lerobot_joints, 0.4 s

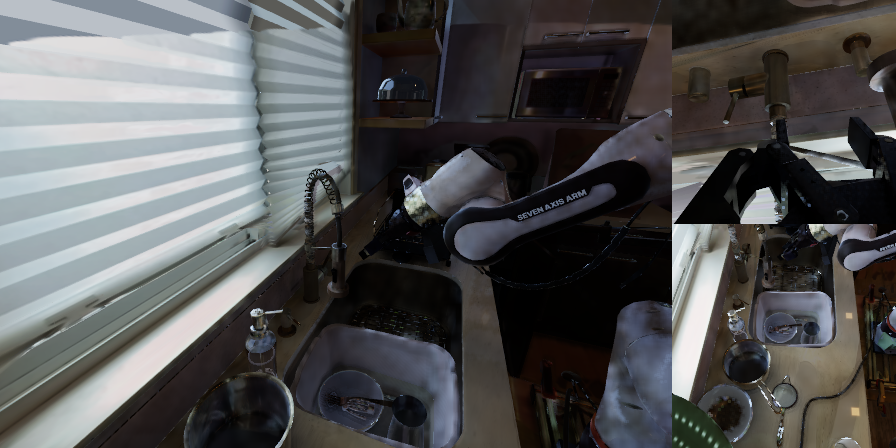R joints -7 -28 -6 -152 -4 168 0, 530 -111 500, 67 -12 -74, 18 98 0, 51. Camera 322 528 836, 40 -84 -37, -90 -43 0
{"j1.pos": -6.5, "j2.pos": -27.7, "j3.pos": -6.2, "j4.pos": -151.7, "j5.pos": -4.4, "j6.pos": 167.9, "j7.pos": 0.1, "grip.pos": 58}

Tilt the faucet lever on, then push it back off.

{"j1.pos": 1.2, "j2.pos": -12.3, "j3.pos": -17.1, "j4.pos": -139.0, "j5.pos": 4.2, "j6.pos": 168.0, "j7.pos": -11.2, "grip.pos": 58}
